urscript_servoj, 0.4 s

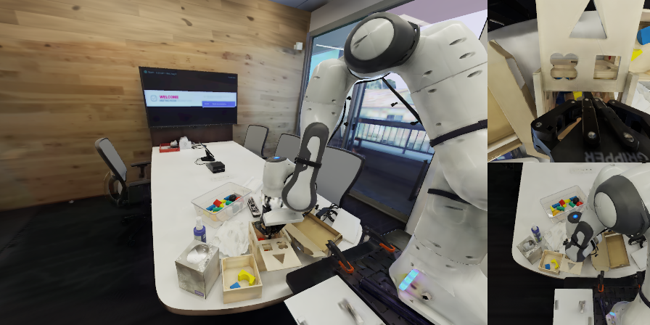R joints 26 31 3 -143 -19 174 58, 376 238 123, 0 0 -100, 21 98 0, 0. Camera -106 577 656, 86 -39 -34, -41 -91 2
servoj([0.4484, 0.5421, 0.0480, -2.4939, -0.3291, 3.0352, 1.0059])
rq_move(255)

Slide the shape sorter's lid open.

servoj([0.4693, 0.4916, 0.0386, -2.5553, -0.3307, 3.0474, 1.0245])
rq_move(254)
